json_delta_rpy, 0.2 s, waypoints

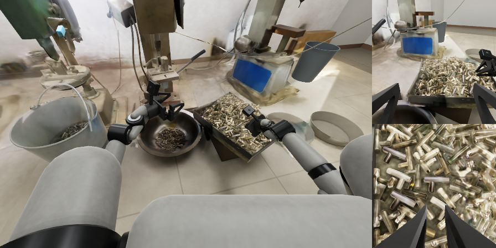R 585 -279 327, 68 14 -72, 53 -78 34, 21. L 546 102 523, 64 -77 -4, -77 -64 1, 89. Base. Camera 65 60 876, 70 -1 -72, 0 -100 1

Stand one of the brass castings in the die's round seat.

{"right": {"position": {"x": 10.5, "y": -2.2, "z": -15.1}, "rotation": {"roll": -0.7, "pitch": -0.2, "yaw": 0.1}, "grip": 0.24}, "left": {"position": {"x": 0.0, "y": 0.0, "z": 0.2}, "rotation": {"roll": 0.3, "pitch": -0.3, "yaw": 0.0}}, "base": {"forward": 0.0, "left": 0.0, "turn_left": -0.1}}
